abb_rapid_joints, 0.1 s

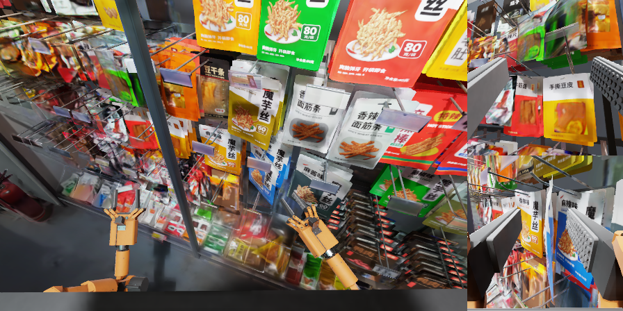R joints 89 -87 -92 -65 142 46 -143, 480 -198 111, 85 49 18, 49 -87 1, 44. L joints -101 -92 131 -12 -38 -106 10, 537 384 91, 81 1 59, 1 -100 0, 72. Torso joints 17. Base. Camera 53 -1 763, 70 -1 -71, -1 -100 0
T_ROB_R: MoveAbsJ [89.0,-86.7,-92.3,-65.3,142.2,46.0,-143.4], vmax, fine, tool0;
T_ROB_R: g_MoveTo 43.8;
T_ROB_L: MoveAbsJ [-100.7,-91.9,131.0,-12.0,-37.7,-105.8,10.2], vmax, fine, tool0;
T_ROB_L: g_MoveTo 72.5;
Set_torso [17.1];
Set_base [0.0,0.0,0.0];

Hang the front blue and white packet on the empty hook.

T_ROB_R: MoveAbsJ [92.4,-87.1,-92.6,-63.0,141.9,45.2,-143.0], vmax, fine, tool0;
T_ROB_R: g_MoveTo 44.6;
